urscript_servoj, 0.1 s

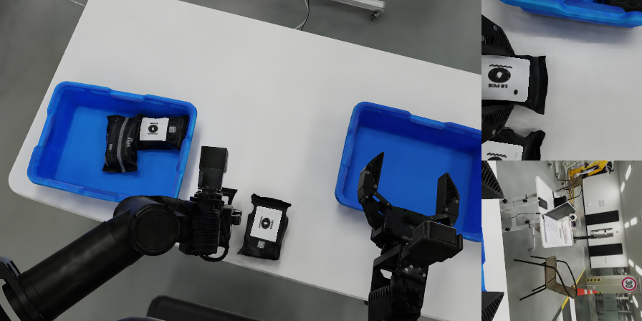R joints 24 -5 6 -111 -9 -1 -8, 452 -213 282, 98 -3 -18, -4 -99 -9, 103. L joints -7 20 -39 -91 78 38 62, 324 97 44, 26 4 -97, 13 -99 0, 59. Camera 152 -1 1013, 29 8 -95, 25 -97 0
servoj([0.4160, -0.0850, 0.0976, -1.9300, -0.1493, -0.0233, -0.1371]) # right
rq_move(0) # right
servoj([-0.1280, 0.3459, -0.6780, -1.5877, 1.3563, 0.6684, 1.0879]) # left
rq_move(109) # left

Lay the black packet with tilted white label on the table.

servoj([-0.1358, 0.3337, -0.6924, -1.5435, 1.3316, 0.6541, 1.0540]) # left
rq_move(210) # left
